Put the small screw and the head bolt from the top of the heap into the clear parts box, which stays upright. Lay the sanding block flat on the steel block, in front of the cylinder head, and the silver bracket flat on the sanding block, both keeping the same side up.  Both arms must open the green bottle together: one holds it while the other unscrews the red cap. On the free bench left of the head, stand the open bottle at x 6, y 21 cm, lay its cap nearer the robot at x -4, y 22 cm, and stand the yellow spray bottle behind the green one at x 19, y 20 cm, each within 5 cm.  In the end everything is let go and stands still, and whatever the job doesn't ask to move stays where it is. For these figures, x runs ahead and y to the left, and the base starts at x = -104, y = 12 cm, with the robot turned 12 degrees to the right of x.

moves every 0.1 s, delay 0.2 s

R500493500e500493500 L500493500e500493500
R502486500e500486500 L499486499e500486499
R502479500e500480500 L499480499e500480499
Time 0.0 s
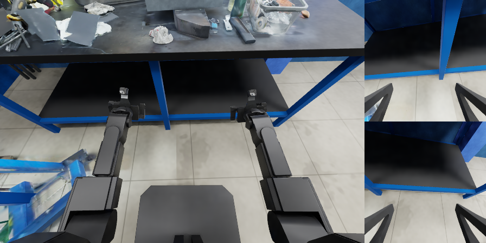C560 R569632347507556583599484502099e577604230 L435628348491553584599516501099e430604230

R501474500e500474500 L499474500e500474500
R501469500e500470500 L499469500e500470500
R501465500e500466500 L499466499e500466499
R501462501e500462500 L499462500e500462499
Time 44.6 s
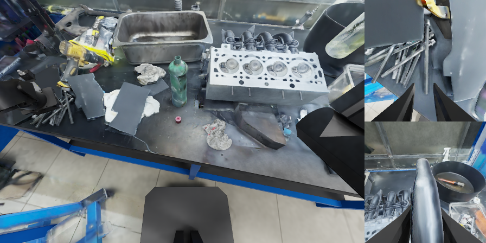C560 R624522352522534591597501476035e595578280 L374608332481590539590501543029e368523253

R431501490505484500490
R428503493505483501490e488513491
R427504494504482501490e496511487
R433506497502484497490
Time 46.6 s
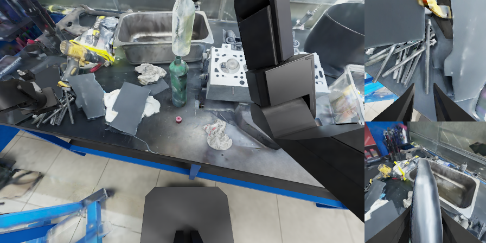C560 R501532375441539571576497565035e568568300 L374608332481590539590501543029e368523253

R489573517486499494490
R491565509491499497490
R493556502494499501490
R494540498496499502490
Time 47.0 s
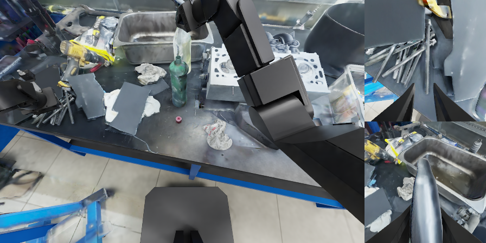C560 R497557383446556563574497567035e567568300 L374608332481590539590501543029e368523253

R498528499497501501490
R499518500
R497516499
R498514499497500502490e501501498
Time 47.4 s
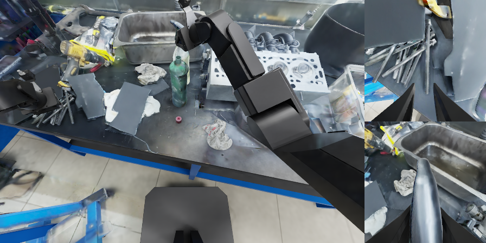C560 R496574384446558561574498567035e567573296 L374608332481590539590501543029e368523253

R498510499497500501490e501500500
R500503500498500502529
R499500501498500502529
R499500501498500502525
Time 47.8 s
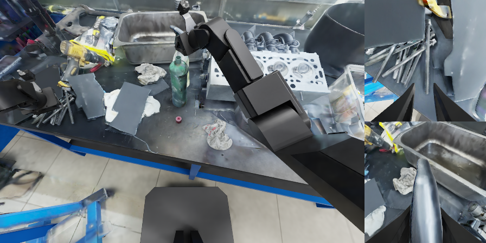C560 R496577383446559561574497568035e567574296 L374608332481590539590501543029e368523253

R499505499497500502506
R499509498497500501500
R500507498
R500508499
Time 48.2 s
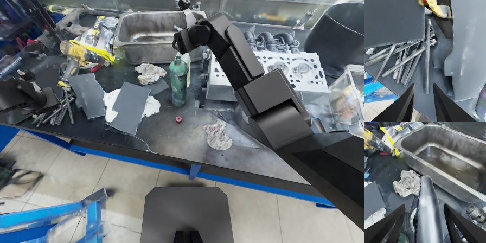C560 R496575384446557562574497567062e568573296 L374608332481590539590501543029e368523253

R500507499
R499504499
hold
hold
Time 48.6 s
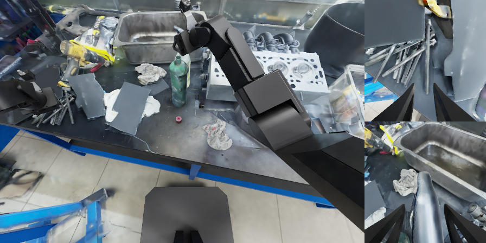C560 R496576384446558561574499567062e568573296 L374608332481590539590501543029e368523253

hold
hold
hold
hold
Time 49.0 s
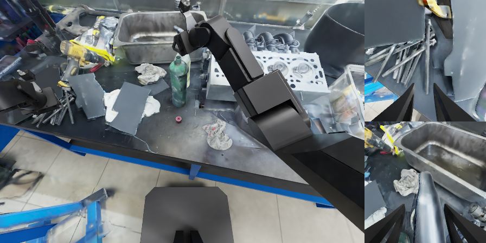C560 R496576384445558561574499567062e568574296 L374608332481590539590501543029e368523254

R508492491 L499511507
R516483483 L499522514500501500500
R526468472 L495527515
R537459467503501500500 L489527509
R544458464506502502500 L486523505498498502500
R545462462507502503500 L488520504
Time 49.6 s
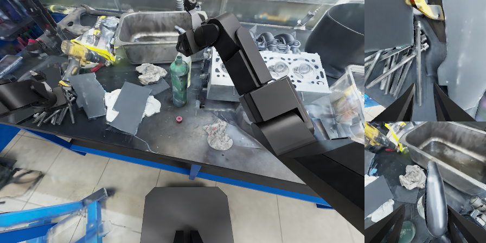C560 R502572375445561558574502568062e572577292 L377614339484590541591498541029e370527258

R549472459507503502500 L489518504
R550475460508504502500 L489518503
R546482454507504502500 L490512500
R542487450508503503500e547506455 L491507497
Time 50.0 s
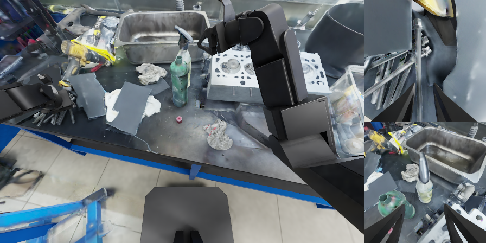C560 R520561361445555563576502565062e585582281 L375621342483590540591499541029e373531262

R530497442509499504489e546507444 L492503497
R527506439509498501489 L493503497
R516511436508497503485 L493503497499499501471
R513512436508497504491 L493503497499499501471
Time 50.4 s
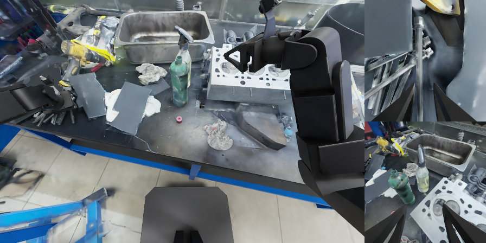C560 R535559341443546568578502563054e601586260 L374622342483590540591499541029e373532264

R514515439507497503486 L495502498500500501486
R513519442507497503490 L497502498500500500492
R507521453502498512495 L497502497499500500492
R505526463495500519500 L497502497499499501492
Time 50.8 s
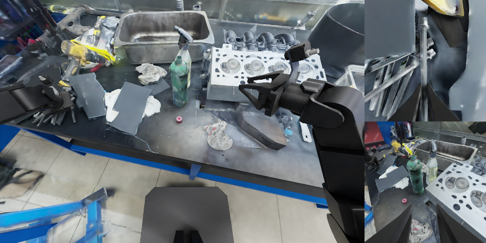C560 R540566317437533570575502566035e608590229 L373623342483590540591499542009e373532264

R501530474493500523500 L499496496
R500536480491500526500 L503490496
R501538485490501522500 L511485497
R502535488491501517500 L515479500
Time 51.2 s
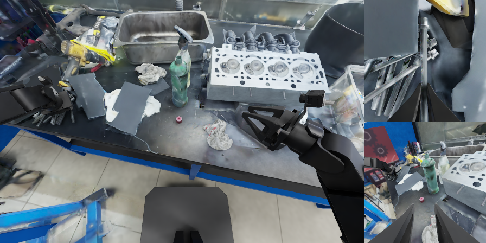C560 R540575302427513567568526569032e607588203 L373623341481590538590501543009e373532263

R501518494495500510500 L514472501502502499492
R501510499497500502500 L514465504503502499492
L511459505504502500492
L511459505504502499492e493487487
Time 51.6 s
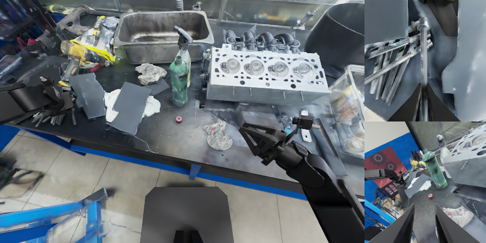C560 R541585298426504567561546564032e602588193 L377620338482592536590501543009e372530262

L508470506504502499492e495493490
L505481507504501499492
L501492501
L501493501
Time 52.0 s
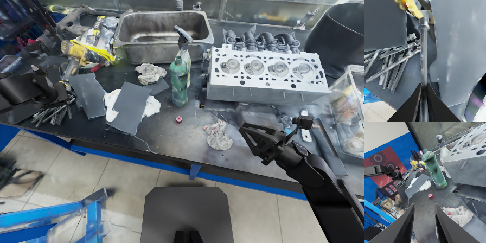C560 R541585298426504567561546564032e602588193 L380609339482591538591500542009e371527259

L501492502
L501492502
L500493502
L499495502
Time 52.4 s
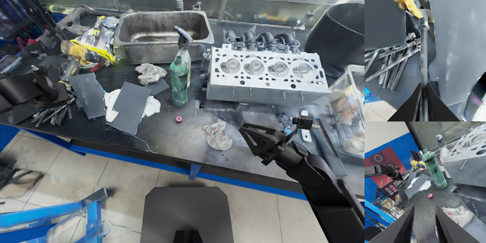C560 R541585298426504567561546564032e602588193 L381609339483591538591500542009e370527259

L500497501
L500497501
L500498501
L499498501
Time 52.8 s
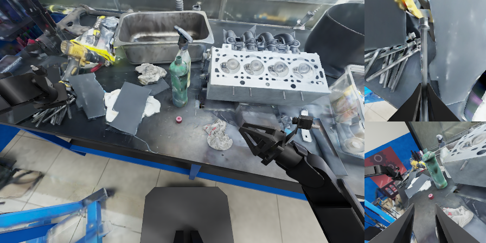C560 R541585298426504567561546564032e602588193 L381609338483591538591500541009e370527258

L500498501
L500498501
L500498501
L500498501
L500498501
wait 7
L506486495
L511473489
L521454484
L528446480
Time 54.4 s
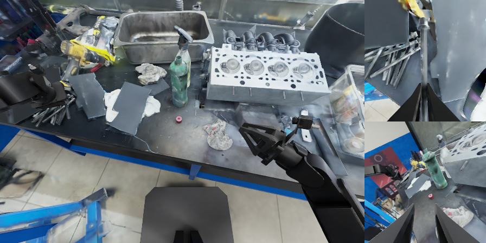C560 R541585298426504567561546564032e602588193 L381605337481591537590501543009e370525257

L539445479502504499492
L546449479502504499492
L558463479507512493492
L564472481513520487492
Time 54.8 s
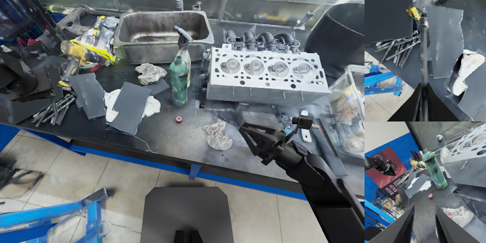C560 R541585298426504567561546564032e602588193 L390585328480591537589502545009e367517249

L563487475513520486492
L564498475512520487492e496505481
L570503475511522486492e498509491
L570503475512521486492
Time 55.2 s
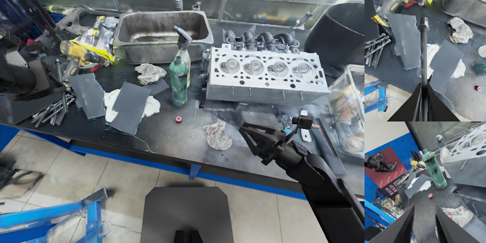C560 R541585298426504567561546564032e602588193 L414572323505581558596480520009e365515242

L566501475511519487492
L567502475511520486492
L569505475511521486492
L573509473509521485492
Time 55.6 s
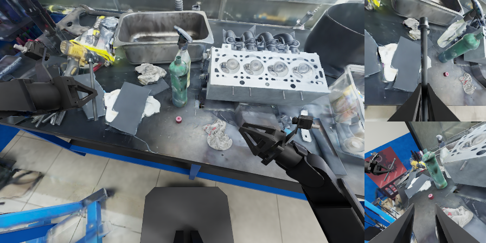C560 R541585298426504567561546564032e602588193 L440570316537562569591462485009e365519241

L574506474509521485492
L572506474509521485492
L571504475510521484492e521556527
L569507477509520485492e527560527
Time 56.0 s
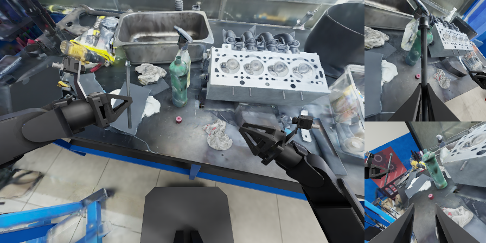C560 R541585298426504567561546564032e602588193 L468568309566538565574454451009e368531249

L567510488509518486492
L567509496511519486492
L565515511505510492492
L562520526e558551537
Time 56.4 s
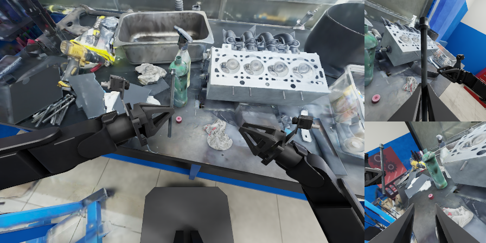C560 R541585298426504567561546564032e602588194 L496567300589510544544455422009e379552261

L563515527e561544534
L561514530498501498492
L547515530
L537513525
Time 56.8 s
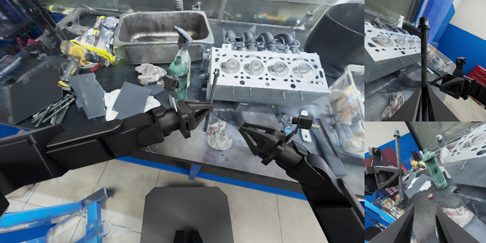C560 R541585298426504567561546564032e602588193 L521572307592505539537455419009e399569276

L520510512
L510507502e511508500
L504504499e505506497
L505502498
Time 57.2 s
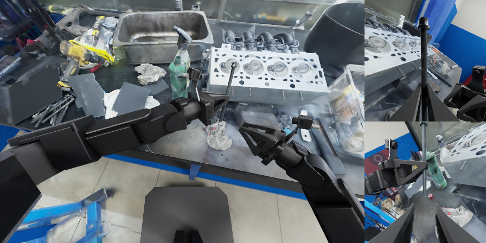C560 R541585298426504567561546564032e602588194 L531575316591506540538456419009e411573283

L506504497
L506505496
L505504497
L502502498
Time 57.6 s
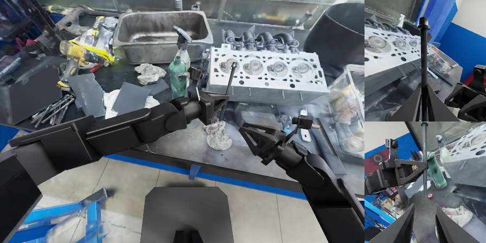C560 R541585298426504567561546564032e602588194 L531575316591506540538456419009e412573282

hold
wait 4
R491501509
R482503518
R477501522
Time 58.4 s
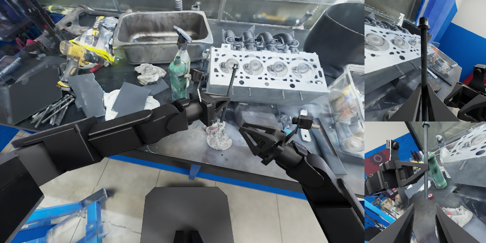C560 R541585298426504567561546564032e602589195 L532576316592506540538455419009e412574282

R476500520
R480501516
R484500514
R486501512
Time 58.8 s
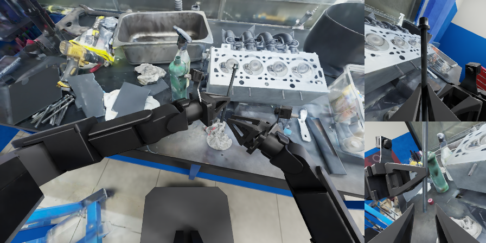C560 R534586305426504567561546565032e597594202 L532576316592506540538455419009e412574282

R485501512
R490500508
R495499503
hold
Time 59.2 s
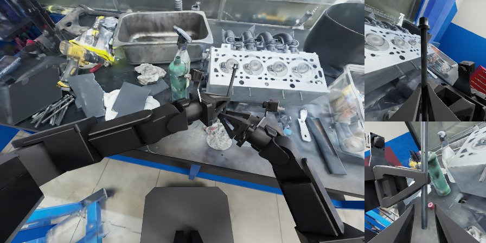C560 R528586310426504567561546565032e593598208 L532576316592506540538455419009e412574282

hold
R499501500500501500468
R499500500500501500468
R499500500500501500483
